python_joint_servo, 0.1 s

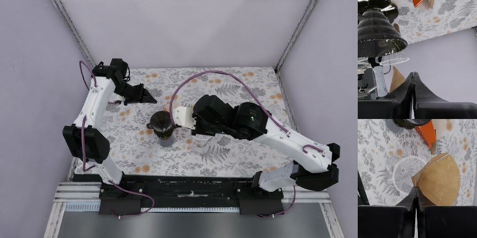R joints 65 78 97 -68 12 -27, 173 -40 332, 44 51 -74, 89 -15 43, 0. L joints -7 98 101 -83 33 -85, 318 148 272, 8 -56 -83, 96 -18 22, 0. Camera -162 6 947, 50 4 -86, 1 -100 -4
right.servo_j([1.135, 1.364, 1.698, -1.184, 0.203, -0.475])
right.gripper.move(0.000)
left.servo_j([-0.118, 1.719, 1.763, -1.441, 0.571, -1.491])
left.gripper.move(0.000)

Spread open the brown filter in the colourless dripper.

right.servo_j([1.157, 1.361, 1.683, -1.178, 0.247, -0.434])
left.servo_j([-0.108, 1.691, 1.734, -1.441, 0.573, -1.483])
